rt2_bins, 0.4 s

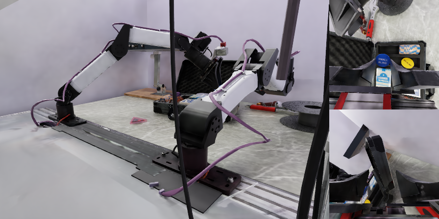R 642 -174 136, 47 88 9, 60 -24 -76, 86. L 488 -107 123, 31 -74 -60, -95 -24 -20, 48. Camera -373 -551 264, 73 64 -26, 66 -75 -1

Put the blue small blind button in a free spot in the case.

0 128 129 129 128 127 128 0 128 128 115 127 127 128 146
